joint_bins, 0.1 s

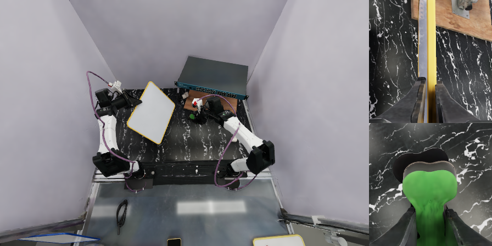R joints 27 80 66 -28 -33 -21, 298 -62 213, 31 77 -56, 91 -41 -5, 23. L joints 18 79 79 -31 51 -19, 369 281 316, 75 -57 -32, -24 -70 67, 6. Camera -157 6 965, 49 0 -87, -1 -100 -1

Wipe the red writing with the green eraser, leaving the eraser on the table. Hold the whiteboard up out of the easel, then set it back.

136 130 130 124 139 134 0 133 139 140 121 133 135 0
